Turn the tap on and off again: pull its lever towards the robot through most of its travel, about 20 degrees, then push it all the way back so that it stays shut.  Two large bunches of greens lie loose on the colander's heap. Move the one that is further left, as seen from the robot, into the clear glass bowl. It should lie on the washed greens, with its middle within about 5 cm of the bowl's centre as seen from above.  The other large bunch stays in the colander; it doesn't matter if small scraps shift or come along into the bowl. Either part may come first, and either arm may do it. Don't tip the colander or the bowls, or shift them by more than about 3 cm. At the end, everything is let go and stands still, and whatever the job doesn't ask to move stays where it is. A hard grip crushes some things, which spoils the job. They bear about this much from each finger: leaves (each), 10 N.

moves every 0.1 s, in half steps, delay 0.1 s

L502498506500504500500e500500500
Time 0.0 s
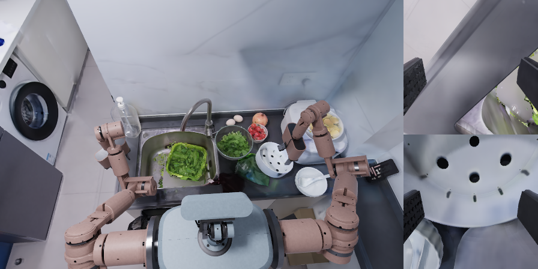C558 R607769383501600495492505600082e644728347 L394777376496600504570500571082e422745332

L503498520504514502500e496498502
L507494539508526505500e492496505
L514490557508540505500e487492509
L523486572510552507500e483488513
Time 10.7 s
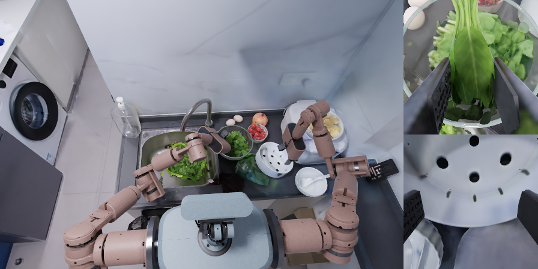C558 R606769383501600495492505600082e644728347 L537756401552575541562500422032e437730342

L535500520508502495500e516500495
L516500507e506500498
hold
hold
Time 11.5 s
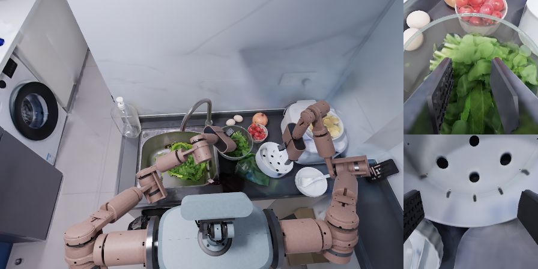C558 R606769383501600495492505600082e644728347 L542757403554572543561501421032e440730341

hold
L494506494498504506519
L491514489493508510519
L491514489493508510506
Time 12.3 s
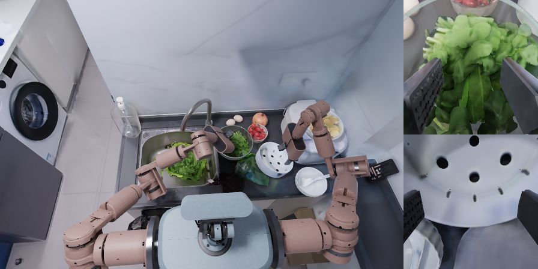C558 R606769383501600495492505600082e644728347 L539761400550579534554502416050e440725344

L494506494496504506500
L494506496498504506500
L494508496498504506500
L496504498
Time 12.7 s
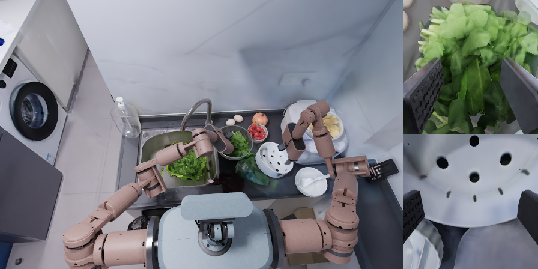C558 R606769383501600495492505600082e644728347 L538763399548582531552502414050e440722345

L496504498498504502500
L496506496498504504500
L496504496498502504500
L496502498498504504500
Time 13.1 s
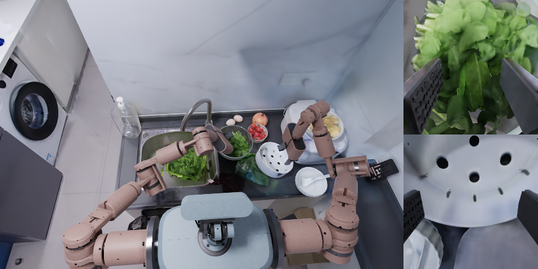C558 R606769383501600495492505600082e644728347 L538763399547583529550502413050e440720346

L496504498
L498504498
L498504498498502502500
L496504498498502504500
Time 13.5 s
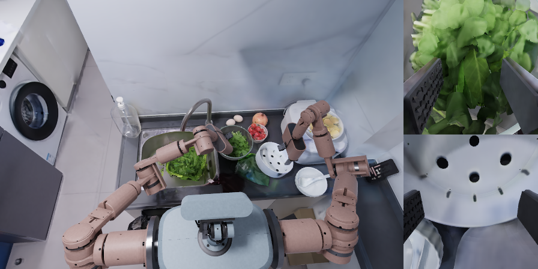C558 R606769383501600495492505600082e644728347 L537765398546585527548502412050e440719346

L496502498500502504500
L498502498
L498504498498502502500
L496504498498504504500
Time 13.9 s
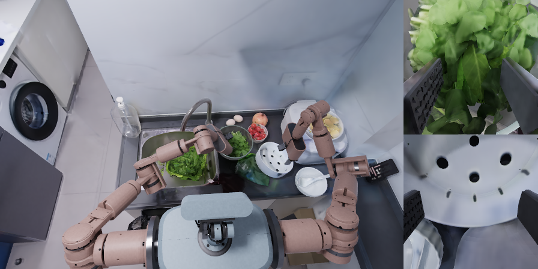C558 R606769383501600495492505600082e644728347 L536765397545586525547502412050e440717347

L496502498
L498502498498502502500
hold
hold
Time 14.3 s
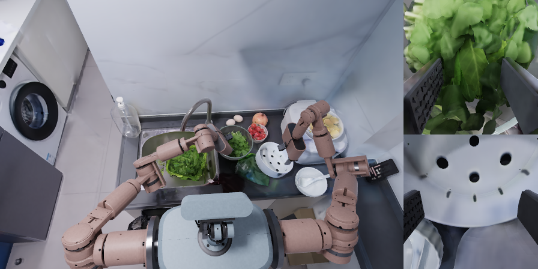C558 R606769383501600495492505600082e644728347 L536766397544587523545501411050e440716347

hold
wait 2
L502512500
L502524502
L502520502
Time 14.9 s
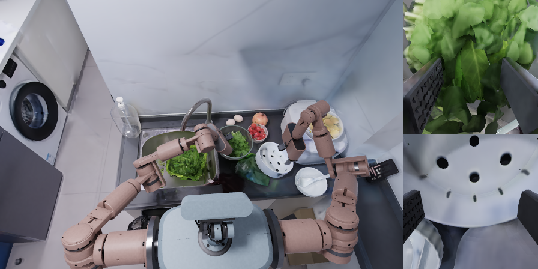C558 R606769383501600495492505600082e644728347 L536767397544587523545501411050e440716347

L502520500
L502522500
L500518500
L500514500
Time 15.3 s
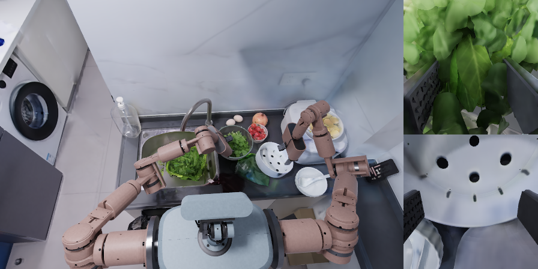C558 R606769383501600495492505600082e644728347 L537771397544587523545501411050e440718347

L500506500500502500495
L500502500500502500495
L500502502500500500495
L500500502500500500495
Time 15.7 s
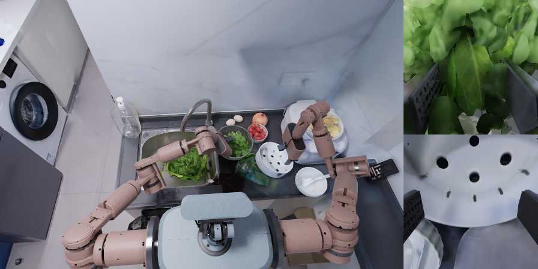C558 R606769383501600495492505600082e644728347 L537772397544587523544502410046e440718346

L500500500500500500495
L500500500500500500495
L500500500500500500495
L500500500500500500495
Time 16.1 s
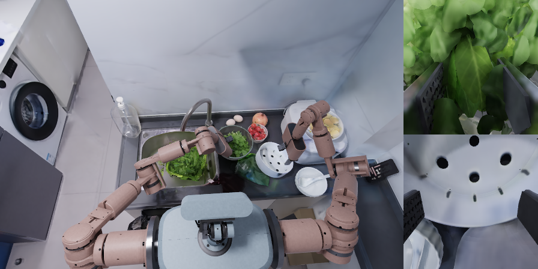C558 R606769383501600495492505600082e644728347 L537772397544587523544502410039e440718346

L500500500500500500495
L500500500500500500495
L500500500500500500495
L500500500500500500495
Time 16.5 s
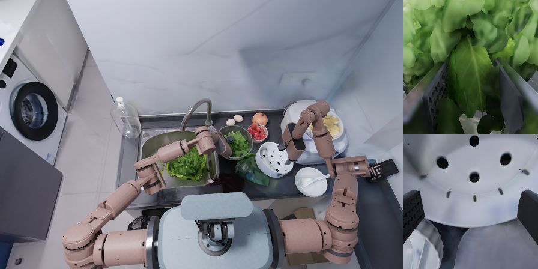C558 R606769383501600495492505600082e644728347 L537772397544587523544502410035e440718346

hold
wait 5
L500492500
L500484500
L505470508504494494500
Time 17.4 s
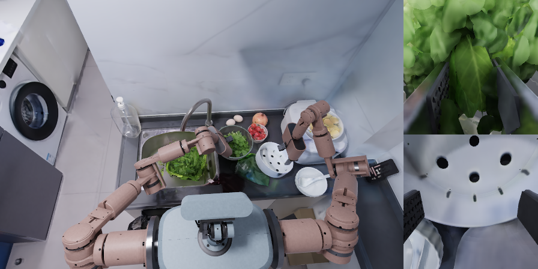C558 R606769383501600495492505600082e644728347 L537771397544587523544502410033e440718347

L513458519507490486500
L511472515507494490500
L505490510504496496500e507518490
L506496506502498496500e509518489
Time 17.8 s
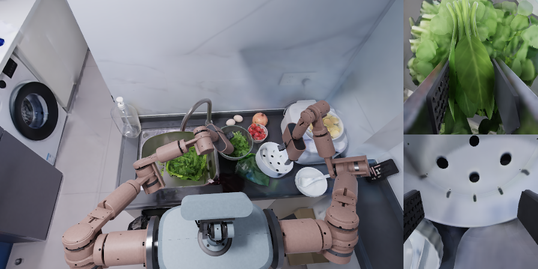C558 R606769383501600495492505600082e644728347 L539765400548583529549502413033e439719346

L506496504
L504496504500498496500
L504496506
L504496506502498498500
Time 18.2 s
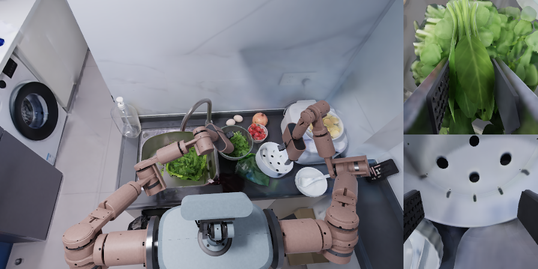C558 R606769383501600495492505600082e644728347 L540764401549582530550502413033e440720346

L504496504
L504498502
L504498502500498498500
L504496504
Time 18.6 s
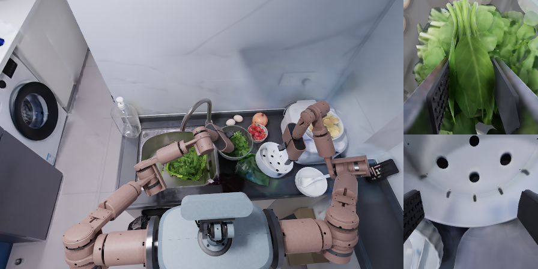C558 R606769383501600495492505600082e644728347 L540764402550581531551501414033e440721346

L502498504502500498500
L502496504e500510496
L504496502502498498500
L504496502
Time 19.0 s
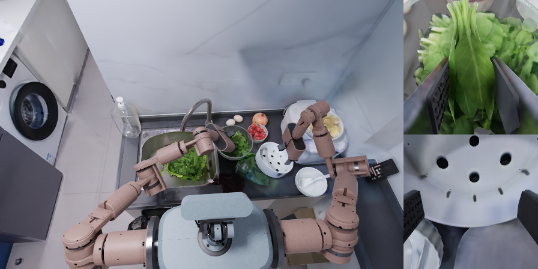C558 R606769383501600495492505600082e644728347 L541763403550580533552502414033e440721346

L502498502500498498500
L502498504
L502498504
hold
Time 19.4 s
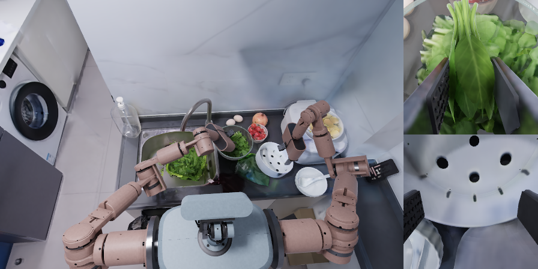C558 R606769383501600495492505600082e644728347 L541764403551580533553502415033e440721345

hold
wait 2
L502512498502500498500
L502524498
L500532500
